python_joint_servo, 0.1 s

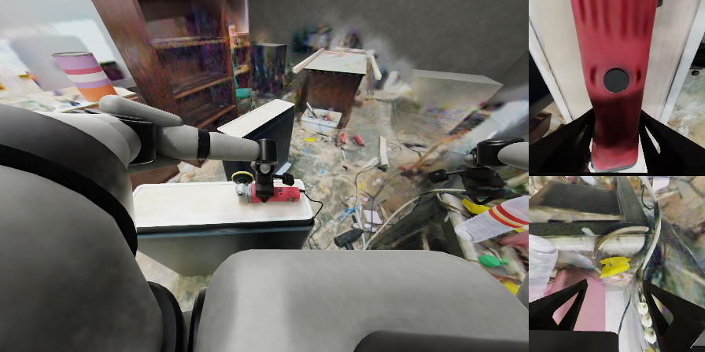R joints -60 70 -69 -58 -21 18 -64, 386 -686 799, -17 -53 -83, 90 -43 9, 89. L joints -71 30 -85 -102 24 60 -41, 435 56 715, 0 0 -100, -100 -2 0, 60. Torso joints 478. Base. Camera 63 61 1202, 70 -1 -71, 0 -100 1
right.servo_j([-1.053, 1.214, -1.212, -1.016, -0.360, 0.308, -1.115])
right.gripper.move(0.089)
left.servo_j([-1.241, 0.517, -1.490, -1.784, 0.416, 1.046, -0.713])
left.gripper.move(0.060)
torso.move(0.478)
base.move(0.000, 0.000, 0.000)

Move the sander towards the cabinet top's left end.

right.servo_j([-1.054, 1.215, -1.213, -1.018, -0.357, 0.309, -1.116])
right.gripper.move(0.090)
left.servo_j([-1.251, 0.521, -1.488, -1.791, 0.420, 1.049, -0.719])
left.gripper.move(0.019)
